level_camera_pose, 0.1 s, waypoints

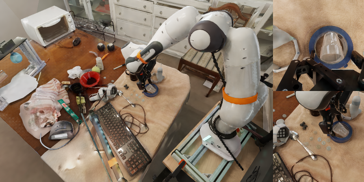R 85 845 674, 44 87 -21, -44 0 -90, 80. Camera 888, 0 80 61, 100 0 0
R521711419544587479456500410080

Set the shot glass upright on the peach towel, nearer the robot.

R522711419544587478456500410080
